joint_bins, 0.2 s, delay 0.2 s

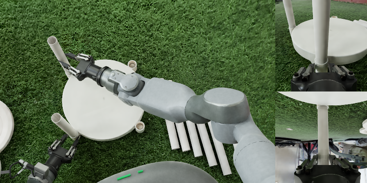R joints -15 83 -60 38 -120 -27 2, 645 138 182, 68 69 -24, -71 70 0, 28. L joints 71 -69 -18 -62 -4 -14 28, 402 176 25, 67 -53 -53, -62 -78 0, 35. Camera 119 8 1248, 30 -8 -95, -26 -96 0

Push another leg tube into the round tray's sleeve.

127 130 128 125 128 127 129 0 128 128 128 128 128 128 128 0
